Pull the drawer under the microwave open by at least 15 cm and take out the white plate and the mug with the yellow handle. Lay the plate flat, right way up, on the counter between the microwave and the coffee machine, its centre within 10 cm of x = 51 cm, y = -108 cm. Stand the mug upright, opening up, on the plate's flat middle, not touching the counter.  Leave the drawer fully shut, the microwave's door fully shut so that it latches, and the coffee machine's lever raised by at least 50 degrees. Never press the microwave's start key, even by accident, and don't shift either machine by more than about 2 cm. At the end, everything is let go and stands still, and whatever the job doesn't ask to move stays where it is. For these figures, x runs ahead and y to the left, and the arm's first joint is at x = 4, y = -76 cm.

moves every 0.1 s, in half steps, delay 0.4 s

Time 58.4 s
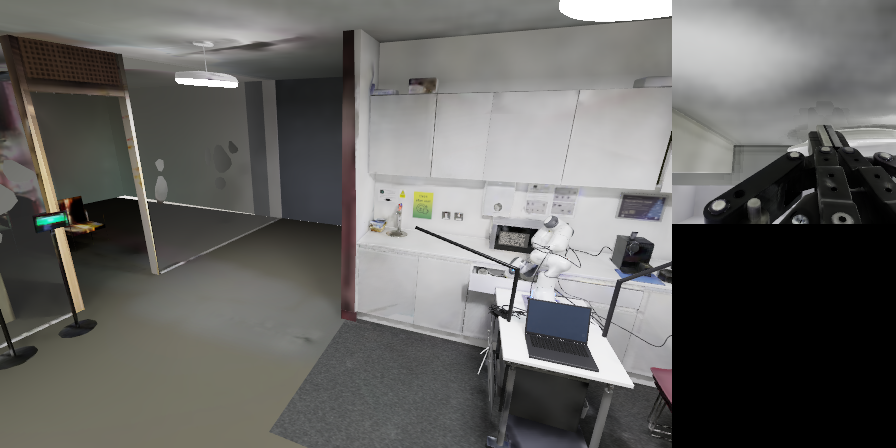C517 R873830914532558575408500539001e920693854

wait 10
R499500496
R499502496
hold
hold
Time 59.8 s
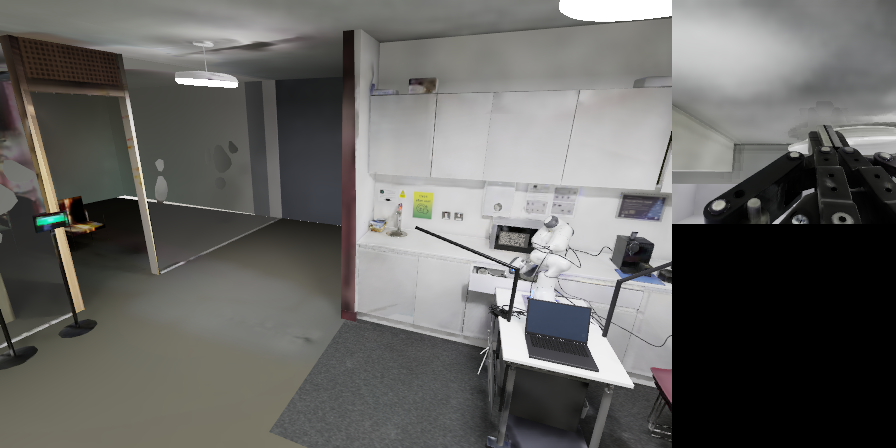C517 R873830914532558575408500539001e920693853

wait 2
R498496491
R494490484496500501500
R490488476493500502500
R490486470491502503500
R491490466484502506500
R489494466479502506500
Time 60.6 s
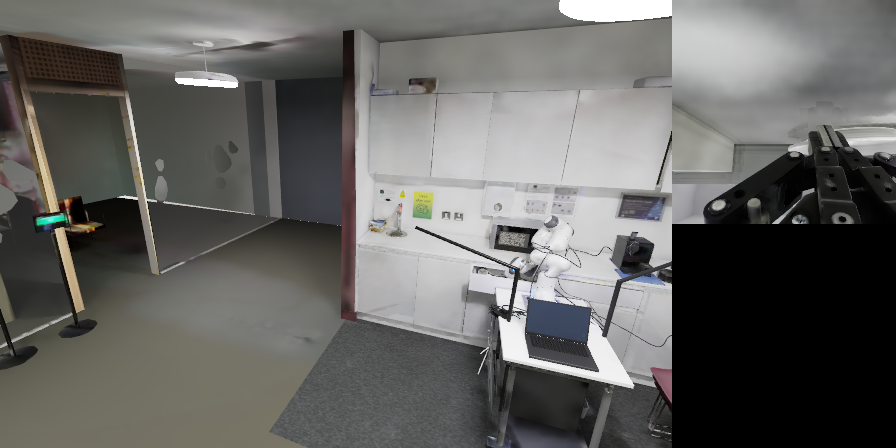C517 R872830913532558575408500539001e920693853

R493498469475502507500
R494502471472502508500
R493506473469502512500e516482467
R493508475467502513500
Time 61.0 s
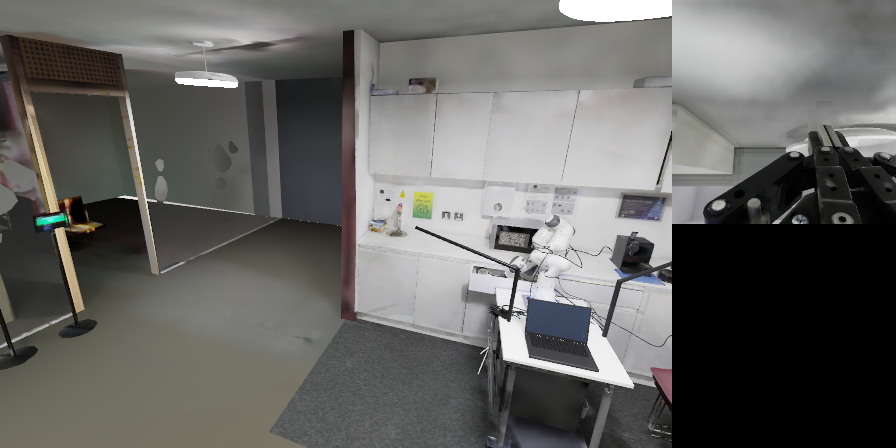C517 R870828909530563572408500539001e920690851

R492506477469502514500
R491504481469502514500
R490496484474502511500
R489490486476502510500
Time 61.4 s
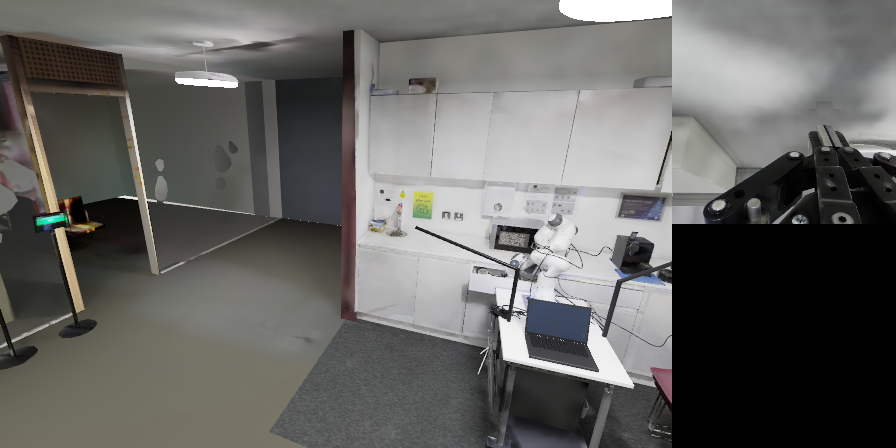C517 R869829904527573563408501538001e922687846

R489480488483502507500
R489474486488502505500
R490468484495502503500
R493466481500502500500
